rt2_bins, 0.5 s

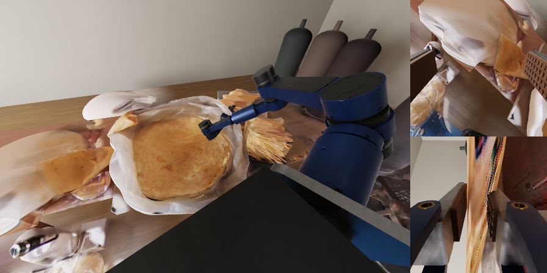R 607 -654 101, 47 -88 -1, 0 1 -100, 16. L 322 531 399, 77 1 -64, 33 -86 39, 75. Base. Head -32 44. Camera 9 -31 646, 60 -39 -70, -54 -84 1

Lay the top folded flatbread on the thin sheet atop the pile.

0 128 128 128 128 128 128 255 128 128 128 128 128 128 0 128 128 128 128 128
